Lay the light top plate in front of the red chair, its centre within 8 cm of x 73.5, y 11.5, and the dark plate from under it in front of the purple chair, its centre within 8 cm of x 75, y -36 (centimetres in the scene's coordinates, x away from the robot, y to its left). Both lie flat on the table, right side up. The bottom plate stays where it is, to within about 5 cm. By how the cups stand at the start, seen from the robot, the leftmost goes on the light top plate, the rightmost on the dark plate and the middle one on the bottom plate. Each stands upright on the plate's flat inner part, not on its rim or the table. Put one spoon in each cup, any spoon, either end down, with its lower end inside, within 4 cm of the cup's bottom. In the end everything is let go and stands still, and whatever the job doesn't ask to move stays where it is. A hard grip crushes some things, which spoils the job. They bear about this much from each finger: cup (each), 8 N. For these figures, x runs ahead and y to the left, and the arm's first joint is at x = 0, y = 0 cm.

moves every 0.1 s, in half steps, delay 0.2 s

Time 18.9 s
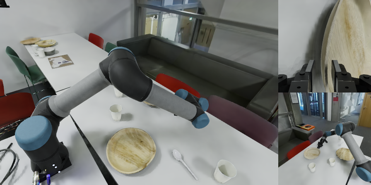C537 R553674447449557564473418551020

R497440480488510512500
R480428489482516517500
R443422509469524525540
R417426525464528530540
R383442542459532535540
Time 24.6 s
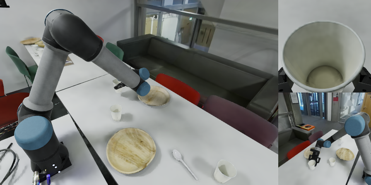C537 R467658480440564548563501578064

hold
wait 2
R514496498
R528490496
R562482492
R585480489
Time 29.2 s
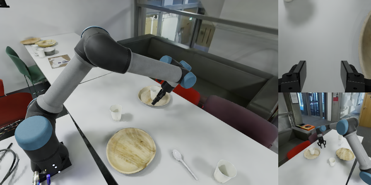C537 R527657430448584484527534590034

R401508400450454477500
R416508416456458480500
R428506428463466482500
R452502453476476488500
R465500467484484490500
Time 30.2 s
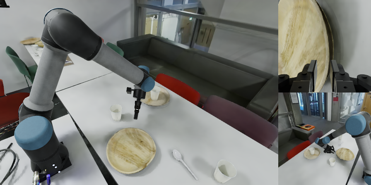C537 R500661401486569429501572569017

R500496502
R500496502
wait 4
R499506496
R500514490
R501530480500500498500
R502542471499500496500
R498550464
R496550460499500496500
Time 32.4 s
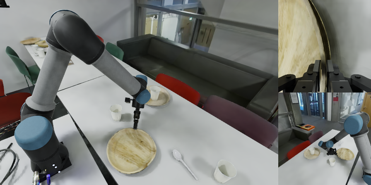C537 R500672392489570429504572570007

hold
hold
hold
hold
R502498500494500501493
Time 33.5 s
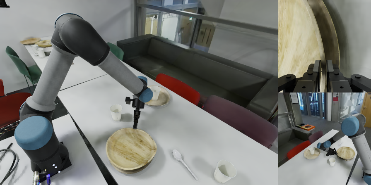C537 R500669391487556418502582557007

R502434500484498500493
R500448500494498499493
R500460502
R501478504500500498495
R503488504
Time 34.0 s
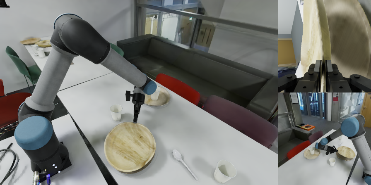C537 R500656390487542410500590543004

R503496504
hold
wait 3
R504482501500496500496
R508468501500490500496
R529438502498478500496
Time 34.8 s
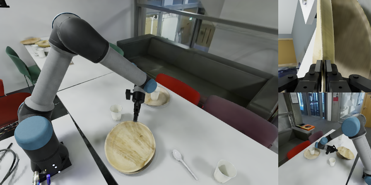C537 R500654390488542410500590543004

R545420503498470498496
R580412506498460498497
R602420506498456498497
R631450508498454500497
R643474508498454500497
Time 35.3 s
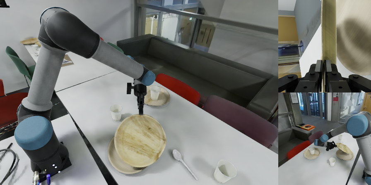C537 R510640391507541409492591541003

R651508509498454500497
R649524507496454501497
R641540506496456501497
R591532502496472501497
R587538501498472500497
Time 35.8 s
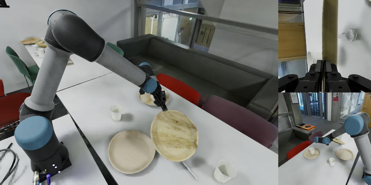C537 R543637394539540417480592535003

R557526499498482500497
R593544502496470501497
R610552505496466501497
R635572507498458502497
R623574507501460504497
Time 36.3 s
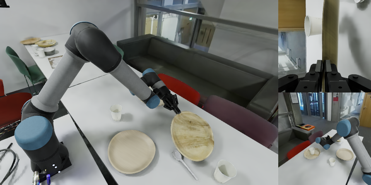C537 R562644395557538427474592528003

R588580507503470506497
R560584507505480509497
R523586506508492515497
R507586505511496519496
R494576501513500520496
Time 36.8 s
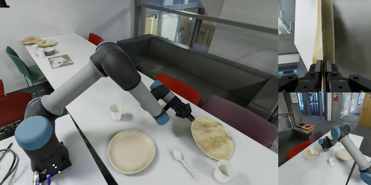C537 R584660398571542444464591523004

R494566499513500518495
R496546499510502515495
R498528498506500511494
R497516496503500508514
R497508496501500504514
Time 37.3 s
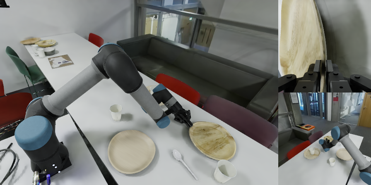C537 R584673399565555449453583530006

R499504496500500500514
hold
hold
R498506498
R498504498
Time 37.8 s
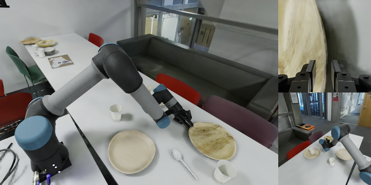C537 R584674399565557449452582531020

R498504498
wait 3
R495496505
R487490510
R479474511499500504500
R475460508495498509500
R483442482487490520500
R493436457479484532500
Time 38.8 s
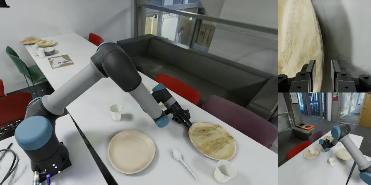C537 R581673399563558449450581530020

R515434413469476547540
R529440386462474556540
R539450362459470561540
R543456358459470563540
R544468353459470563537
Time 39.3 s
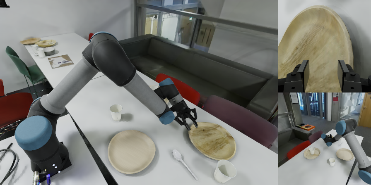C537 R582662384551566444423564505041

R546472353459470563524
R540480368462472556511
R536484381466474552500
R525492415475482536500
R521494440484488525500
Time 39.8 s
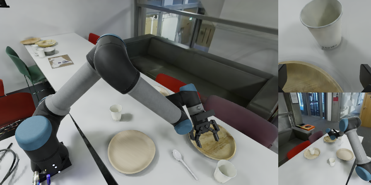C537 R591657352532567433406517471084

R510496474493496509500
R506496487
R502496498
R502496500
hold
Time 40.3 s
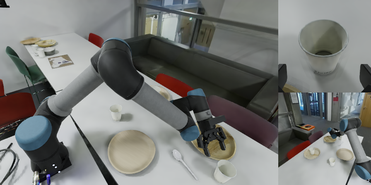C537 R594657342528565429407500464084

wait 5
R501508496
R504516489
R508536476
R511548468
R515562455
R518564449
R519556451500500500479
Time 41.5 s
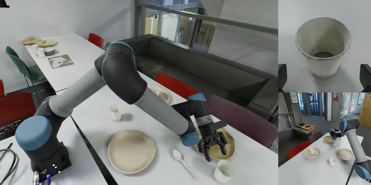C537 R596662338528564429407500464084

R518546457500500500479
R513530470500500502481
R509522478
R502510490
R501506494
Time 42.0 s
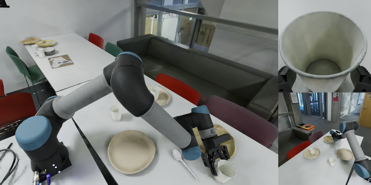C537 R600672329527564429407500464064

R502504498
R500504498
R500504498
hold
hold
hold
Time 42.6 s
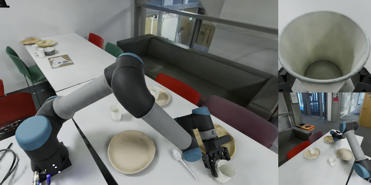C537 R600673328527565429407500464064

R500498500
R500494500
R500482500
R500470500
R500452500
R500440500
R500436500
R500440500
R500454500
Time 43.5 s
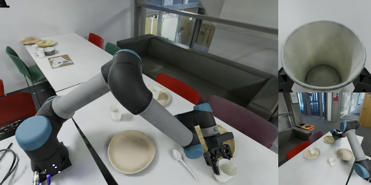C537 R600666328527565429407499464064

R500464500
R498478500
R498486500
R500490500
R500492500
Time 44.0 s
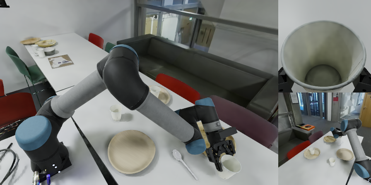C537 R600659328527565429407499464064

R500492500
R500494500
R500496500
hold
hold
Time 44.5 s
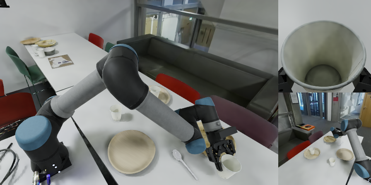C537 R600658328527565429407499464064

hold
R502492512
R504488524
R511482555
R514482577
R520488612
R520500630
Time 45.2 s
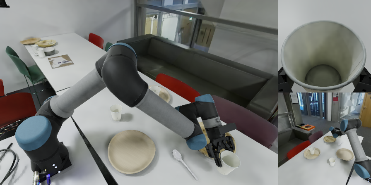C537 R601656333527565429407499464064

R523518646
R523528648
R521544634
R519552621
R512562587
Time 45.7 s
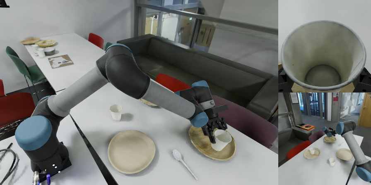C537 R606657363527565429407500464064

R508562566
R503556532498500500521
R500548516498500500521
R499534504498500500519
R499524504500500500506
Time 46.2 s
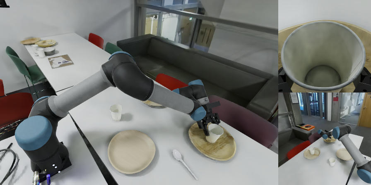C537 R608667379527565429407500464072

R499516504
R499514504
R498512502
R498512502
R498506502
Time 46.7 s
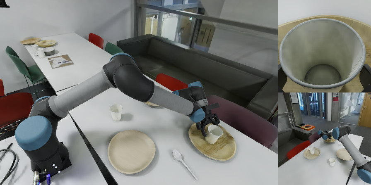C537 R608670379528565429407500464084

R500504500
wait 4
R495492509
R493482519
R482460541
R475444559
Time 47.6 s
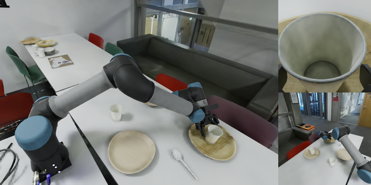C537 R608671380527564429407500464084

R450434569500512500500
R430438568500524500500
R397452554500546498500
R376464546499560496500
R356478535499574496500
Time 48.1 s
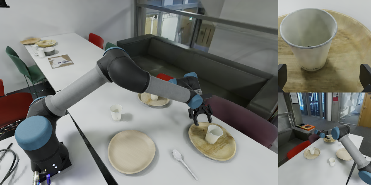C537 R597662392519564426404498473084

R349482534502578498500
R345486532502580498500
R343486535502580498500
R345486534500578498500
R345486534500578498500
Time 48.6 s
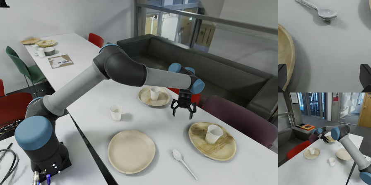C537 R564659400476564427405499530084

R345486532500580498500
R345488532500580498500
R345488532500580500500
R345490532500580500500
R347488532502580498500
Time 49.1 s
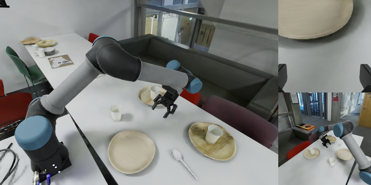C537 R529658408439564453440500580084

R349488534502580498500
R361488530500572498500
R375490528500566500500
R410492520500548500500
R438492516502536500500
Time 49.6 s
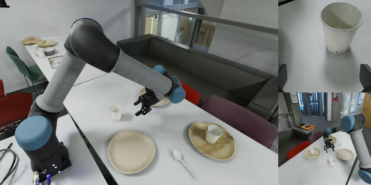C537 R495657415423564496495500600084

R473494506500516498500
R488494502500506498500
R500496500
R498496500
R498496500
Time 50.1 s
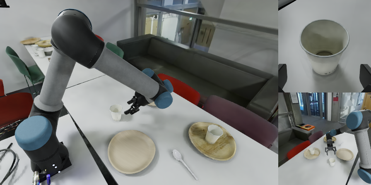C537 R485656417424564511515500599084

R498496500
R500496502
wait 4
R494508501
R488518502
R474536504
R464550506
R451564508
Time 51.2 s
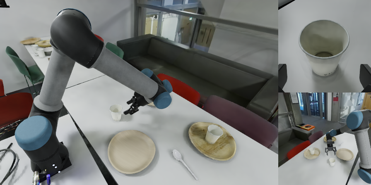C537 R484658417424565511515500599084

R445568509
R447560508500500502480
R453550507500500502480
R466534505500500502481
R474526502
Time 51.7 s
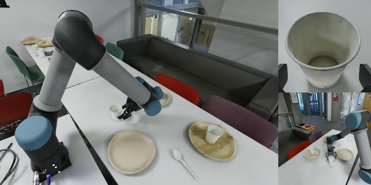C537 R474670419425565512515500599075

R486514500
R492508499
R496504501
R498504500
R498504500
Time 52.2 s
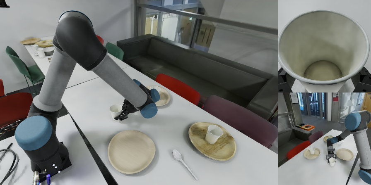C537 R470673420424564512515500599064

R498504498
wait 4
R500498500
R500494500
R500482500
R502472500
R502454502
R504444501
R504438501
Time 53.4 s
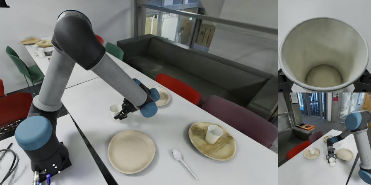C537 R469671419424564511515500599064

R504444501
R504456501
R504466501
R504480501
R504488501
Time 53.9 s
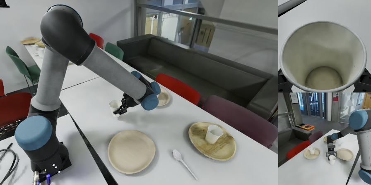C537 R469660420424564511515500599064

R504494501
R504494501
R502496500
hold
hold
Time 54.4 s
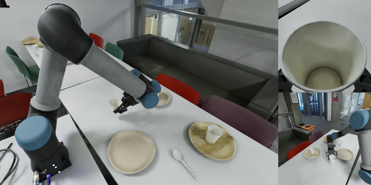C537 R469658420424564511515500599064

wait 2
R506496487
R510492476
R524484446
R533478426
R546476394
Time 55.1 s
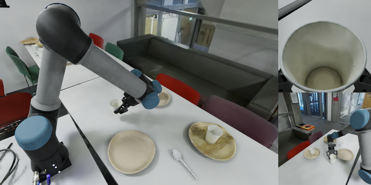C537 R471657417424564512515500599064

R554478378
R560488363
R561498361
R561516361
R562528363
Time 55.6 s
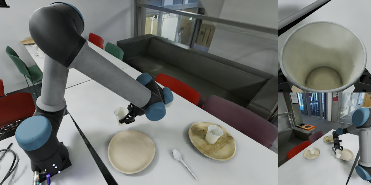C537 R482653392424564512515500599064

R554546380
R546556394
R533564424
R526564443
R512554472500500500520
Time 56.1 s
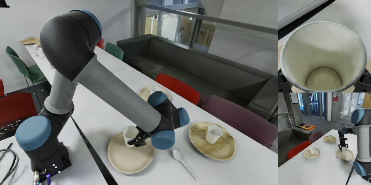C537 R494661365424564512515500599064

R506546485500500500520
R500530498500500500519
R498522500500500502506
R496512501
R496508501
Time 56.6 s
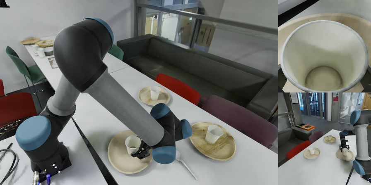C537 R497670359425565512515500599084

R498506500
R498506500
R498504500
hold
hold
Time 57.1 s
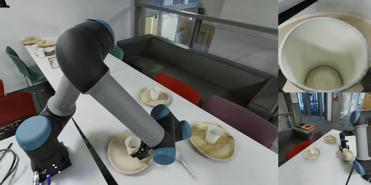C537 R496671359424564512515500599084

hold
R510492498
R520484497
R545462491
R561450488500502500500
R585438473497514496500
R593440459495526493500
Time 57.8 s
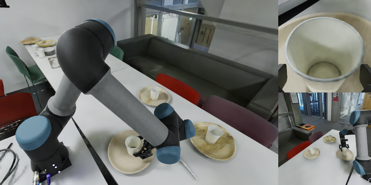C537 R501667358424564512515500599084

R603450431492546487460
R604460417489560483460
R606468401487574482460
R609470396487578480460
R600472401487574480471
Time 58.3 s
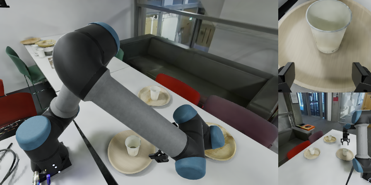C537 R522656346436571529544503590059

R593472409487566480481
R567476435490548485495
R549480452494534489500
R523486478497516494500
R512490488499506496500
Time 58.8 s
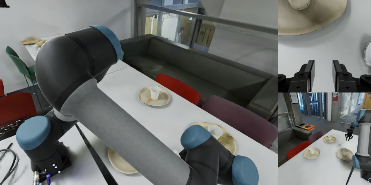C537 R542652326465581548582501557022

R504492497
R504492499
R504492499
R504492499
R502494500
